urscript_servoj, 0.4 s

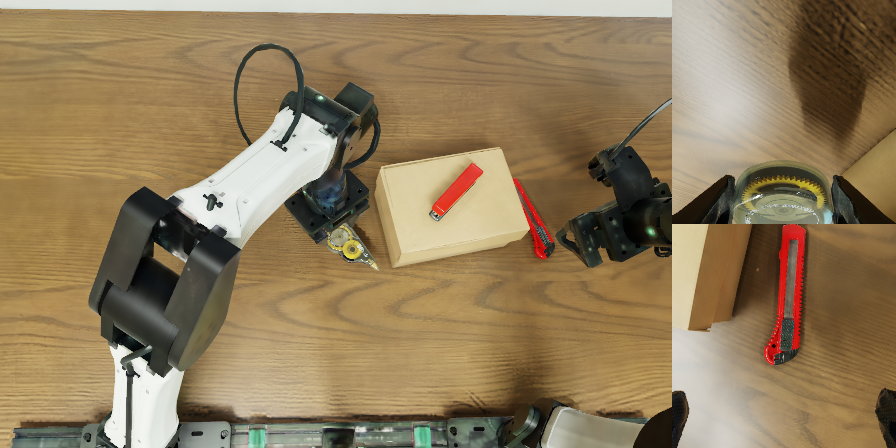R joints -29 86 65 -56 -18 -53, 288 -350 144, 32 17 -93, 43 -90 -1, 90. L joints -33 123 96 -69 14 -69, 301 4 75, -21 -15 -97, 59 -81 0, 45. Camera 67 30 786, 33 -4 -94, -1 -100 3
servoj([-0.5104, 1.5010, 1.1282, -0.9857, -0.3132, -0.9236]) # right
rq_move(5) # right
servoj([-0.5826, 2.1396, 1.6787, -1.2016, 0.2511, -1.1979]) # left
rq_move(129) # left

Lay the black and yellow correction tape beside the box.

rq_move(3) # right
servoj([-0.5150, 2.2967, 1.8278, -1.1979, 0.2557, -1.1983]) # left
rq_move(255) # left
